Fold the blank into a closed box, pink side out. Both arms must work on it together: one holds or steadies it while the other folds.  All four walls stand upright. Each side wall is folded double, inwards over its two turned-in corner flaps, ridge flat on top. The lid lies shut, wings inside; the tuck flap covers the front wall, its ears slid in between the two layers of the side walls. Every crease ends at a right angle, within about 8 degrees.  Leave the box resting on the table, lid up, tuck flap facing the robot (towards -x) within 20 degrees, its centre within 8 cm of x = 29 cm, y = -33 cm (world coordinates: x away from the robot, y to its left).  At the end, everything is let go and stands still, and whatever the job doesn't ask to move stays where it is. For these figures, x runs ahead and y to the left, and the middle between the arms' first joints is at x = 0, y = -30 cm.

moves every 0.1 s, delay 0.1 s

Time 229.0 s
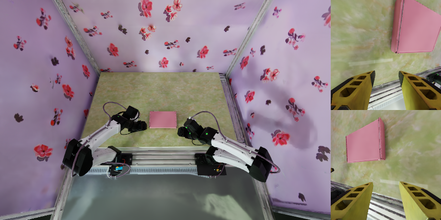C560 R532722334462583541591542499050 L464725340538591517592461506049

L502483510509502497500
L502483509509502497500
L502483509509502497500
L502485509508502497500
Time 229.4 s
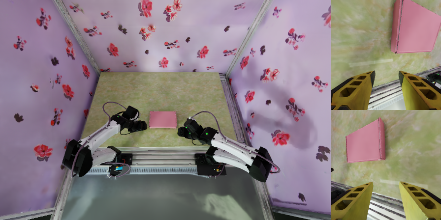C560 R532722334462583541591542499050 L464724340538591519592460504049

L502489507506501498500
L502493505503501499500
L502495504
L502495503
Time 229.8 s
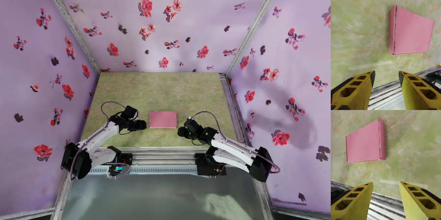C560 R532722334462583541591542499050 L464722341540589522591459501049

L502495503
L502496503
L501498501
hold
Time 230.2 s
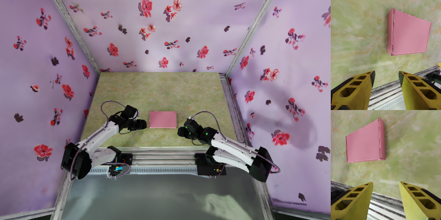C560 R532722334462583541591542499050 L464721342540589523591459500049

hold
hold
hold
hold
